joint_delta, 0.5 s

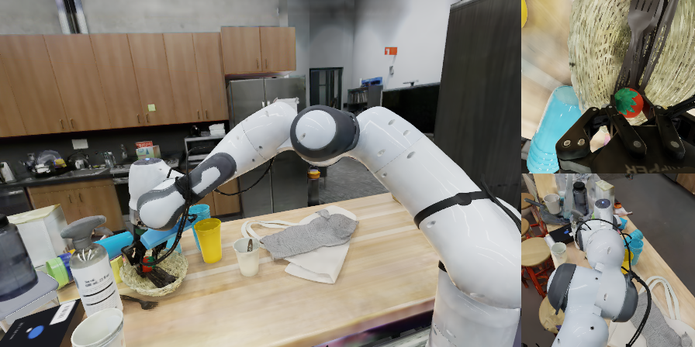R joints 34 45 26 -80 -25 135 26, 640 -472 39, 21 -15 -97, 76 65 7, 46. Camera 444 220 470, -26 -93 -27, -95 29 -8

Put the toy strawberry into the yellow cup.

R466410528453531452494459
